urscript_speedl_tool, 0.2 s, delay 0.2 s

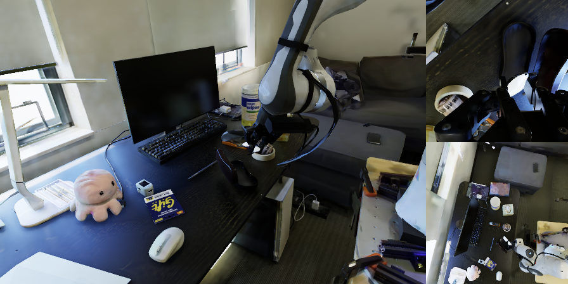R 119 396 714, -27 94 22, -93 -19 -32, 29. Camera 521, -3 45 89, 100 6 0

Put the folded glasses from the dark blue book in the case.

speedl(in_tool([0.010, 0.021, 0.030, 0.00, 0.00, 0.00]), a=5)
rq_move(199)
